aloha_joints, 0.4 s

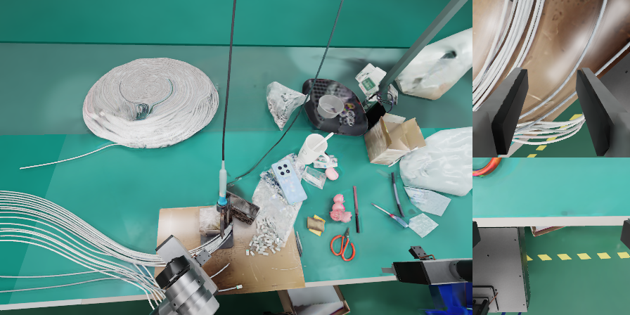R joints 120 -74 -84 -106 16 137 -1, 394 -410 118, 1 1 -100, 0 -100 -1, 82. L joints -111 -100 135 -107 -10 128 -3, 426 166 105, 0 0 -100, -75 -66 0, 27. Camera 430 90 773, 44 -8 -89, -6 -100 6
[-1.931, -1.742, 2.363, -1.862, -0.177, 2.230, -0.050, 0.33, 2.098, -1.300, -1.462, -1.846, 0.275, 2.388, -0.024, 1.00]

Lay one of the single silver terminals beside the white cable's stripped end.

[-2.042, -1.784, 2.549, -1.607, -0.301, 2.030, 0.148, 0.32, 2.098, -1.300, -1.462, -1.846, 0.275, 2.388, -0.024, 1.00]
